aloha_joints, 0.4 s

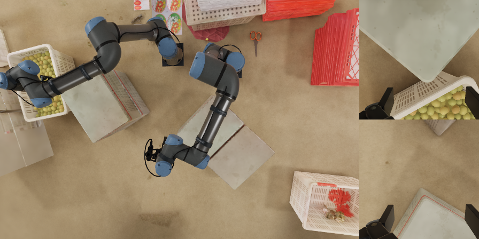R joints -295 -111 -66 -94 79 76, -593 92 482, 5 19 -98, 100 2 6, 87. L joints -332 -126 -38 -106 98 -137, -407 827 514, -11 -10 -99, -99 6 10, 88. Camera -242 -56 1617, -15 8 -99, 21 -97 -11
[-5.798, -2.197, -0.663, -1.855, 1.718, -2.389, 1.00, -5.142, -1.939, -1.145, -1.635, 1.373, 1.329, 1.00]

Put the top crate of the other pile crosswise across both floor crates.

[-5.798, -2.197, -0.663, -1.855, 1.718, -2.389, 1.00, -5.462, -2.029, -0.991, -1.580, 1.368, 1.058, 1.00]
